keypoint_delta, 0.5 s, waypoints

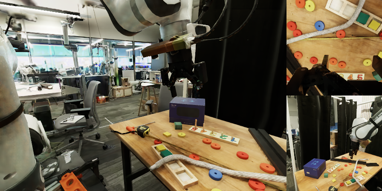R 131 101 443, 17 99 1, -71 11 70, 73. Camera 338, 0 21 98, 100 2 0

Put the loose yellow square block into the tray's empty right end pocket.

R500547584478506500495496502
